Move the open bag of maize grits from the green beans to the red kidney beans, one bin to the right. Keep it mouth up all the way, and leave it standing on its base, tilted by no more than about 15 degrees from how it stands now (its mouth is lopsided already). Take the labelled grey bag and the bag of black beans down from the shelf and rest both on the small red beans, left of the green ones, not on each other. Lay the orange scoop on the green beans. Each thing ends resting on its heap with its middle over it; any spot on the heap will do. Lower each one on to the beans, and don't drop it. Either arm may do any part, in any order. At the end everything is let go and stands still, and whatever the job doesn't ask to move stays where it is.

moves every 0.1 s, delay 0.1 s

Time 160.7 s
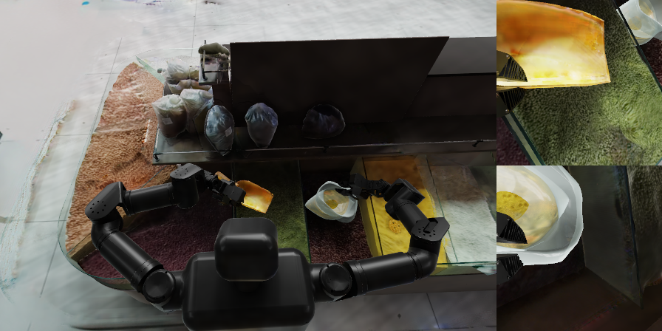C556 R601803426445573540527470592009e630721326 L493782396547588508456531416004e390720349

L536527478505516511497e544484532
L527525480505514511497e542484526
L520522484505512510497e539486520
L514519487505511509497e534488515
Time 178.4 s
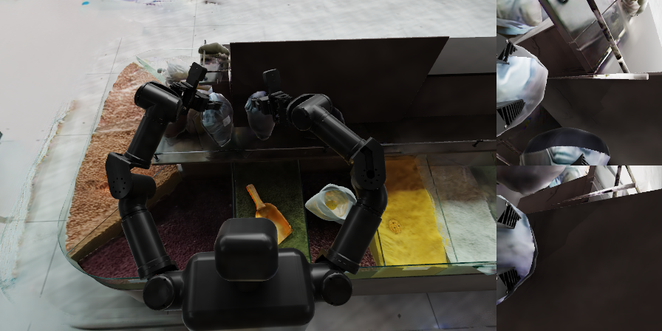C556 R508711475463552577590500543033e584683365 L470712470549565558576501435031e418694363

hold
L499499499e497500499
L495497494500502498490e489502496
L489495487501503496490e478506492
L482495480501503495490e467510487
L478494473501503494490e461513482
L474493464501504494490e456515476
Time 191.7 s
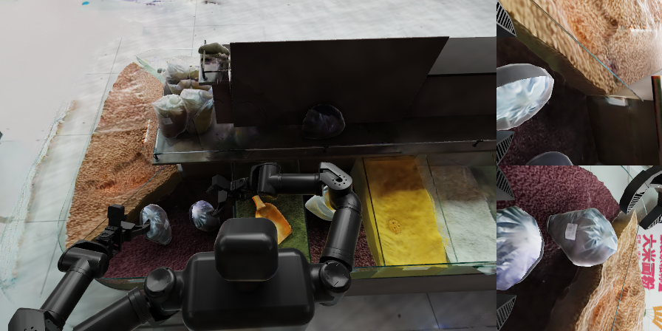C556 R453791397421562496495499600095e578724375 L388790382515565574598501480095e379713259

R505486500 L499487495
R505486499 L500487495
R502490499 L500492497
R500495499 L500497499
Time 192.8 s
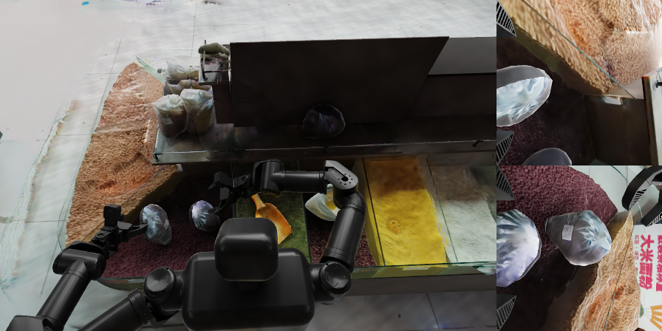C556 R455786397421561496494499600095e580721375 L388785380515565575598501480095e381712255

hold
hold
hold
hold
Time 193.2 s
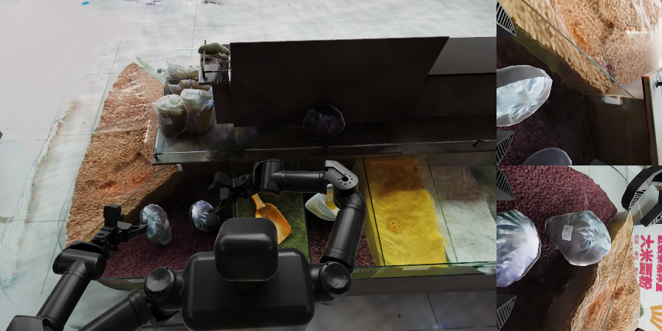C556 R455785397421561496494499600095e580721375 L388785380515565575598501480095e381712255

hold
hold
hold
hold
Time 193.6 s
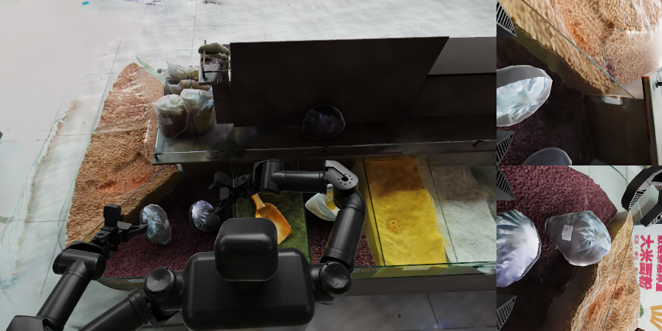C556 R455785397421561496494499600095e580721375 L388785380515565575598501480095e381712255

hold
hold
hold
hold
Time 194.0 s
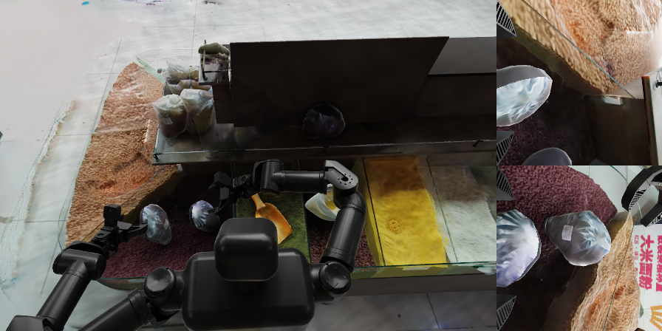C556 R455785397421561496494499600095e580721375 L388785380515565575598501480095e381712255

done
